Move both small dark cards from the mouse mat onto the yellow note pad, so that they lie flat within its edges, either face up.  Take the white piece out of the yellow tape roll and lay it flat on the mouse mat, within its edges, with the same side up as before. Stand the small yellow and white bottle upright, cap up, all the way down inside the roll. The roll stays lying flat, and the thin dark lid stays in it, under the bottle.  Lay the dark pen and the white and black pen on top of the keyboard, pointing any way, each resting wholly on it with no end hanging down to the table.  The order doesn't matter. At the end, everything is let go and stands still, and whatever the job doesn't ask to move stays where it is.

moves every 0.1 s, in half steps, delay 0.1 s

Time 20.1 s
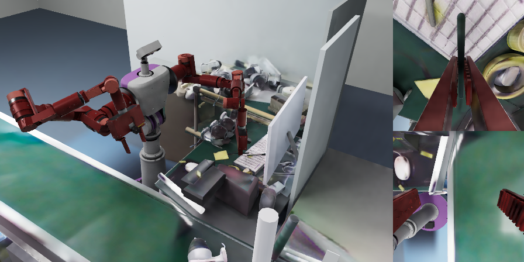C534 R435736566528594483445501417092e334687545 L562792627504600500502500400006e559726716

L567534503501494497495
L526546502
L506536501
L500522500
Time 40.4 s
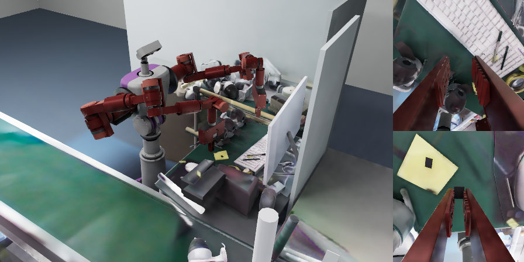C534 R523793638501600499429500430009e457692580 L585757669505600501505500400024e573712752

R550546546500536500492
R524554525501518502492e528556520
R507554510e519554497
R499538503
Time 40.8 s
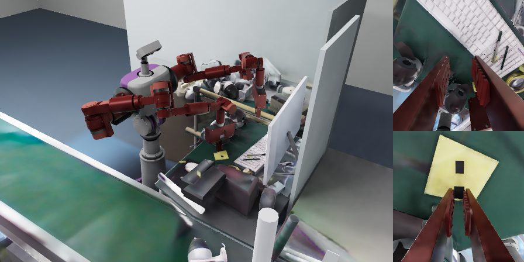C534 R532802646500600499415499447009e464701591 L585757669505600501505500400024e573712752

R499522503
R500508500
Re501510494
Re501510494
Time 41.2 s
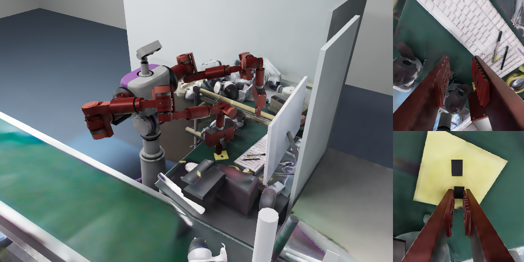C534 R532806646499600499415499447009e466704590 L585757669505600501505500400024e573712752

hold
hold
hold
R501500502500500500540
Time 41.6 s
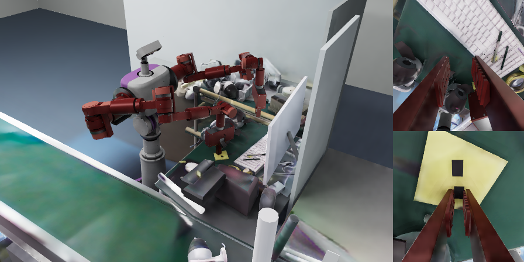C534 R532806646499600499415499447009e466706589 L585757669505600501505500400024e573712752

R501500502500500500540
R500484500500500500528
R500470500500500500505
R508440487499496498500e492488488
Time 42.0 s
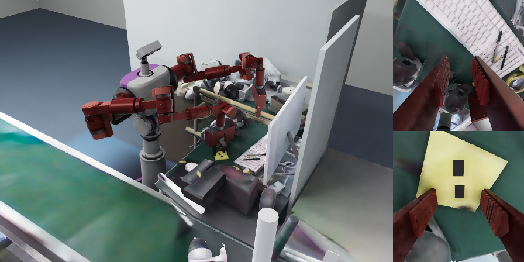C534 R532806646499600499415499447050e466705589 L585757669505600501505500400024e573712752

R519416475498490497500e488482486
R546444439493476490500
R564478412488464486500
R571496400486464486500
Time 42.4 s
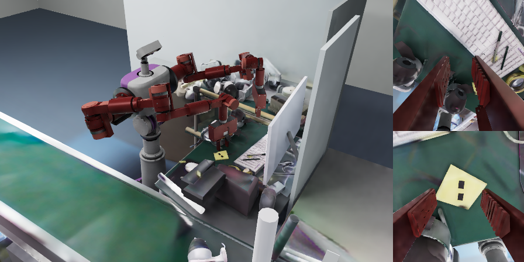C534 R538792638504600496424501436052e464702586 L585757669505600501505500400024e573712752

R571500400488464486500
R571504400488464486500e494522466
R572504399488464486500
R568504407489466488500
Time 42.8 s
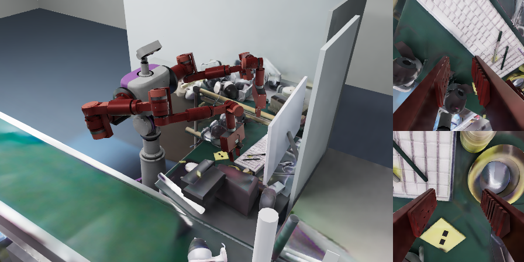C534 R554792616517598489445500417052e462704581 L585757669505600501505500400024e573712752

R561502411489468488500
R543502438494478492500
R527502461497488495500
R512502482498494497500
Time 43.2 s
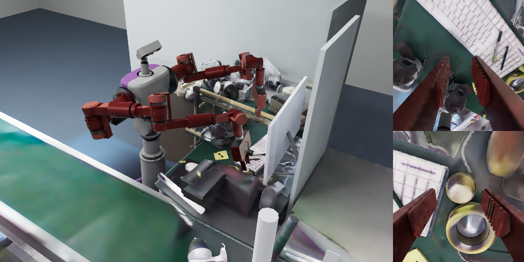C534 R565792601526596488462499407052e461707576 L585757669505600501505500400024e573712752

R502502496
hold
hold
hold
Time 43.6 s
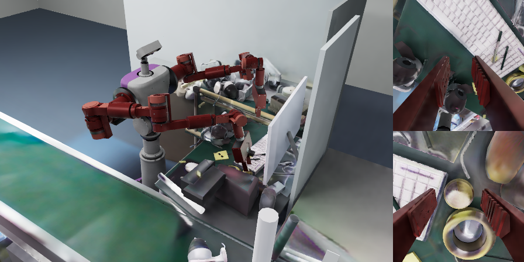C534 R566792600528595489464499407052e461708576 L585757669505600501505500400024e573712752

R503516498
R505532497
R502532499
R500526500
R500514500
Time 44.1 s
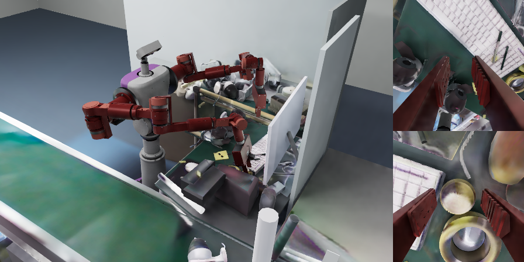C534 R567798599528595489464499407052e462710575 L585757669505600501505500400024e573712752

R500506500
hold
hold
R500500500500500500471
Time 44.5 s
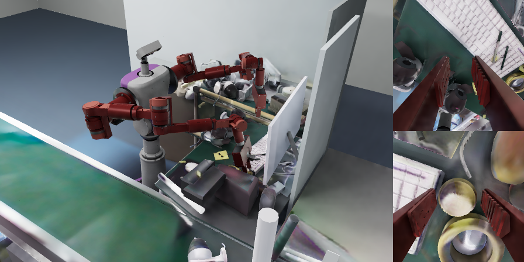C534 R567799600528595489464499407052e462711575 L585757669505600501505500400024e573712752

R499500503500500500471
R500500500500500500485
R500500500500500500485
R500500500500500500485
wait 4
R500472500
R500444500
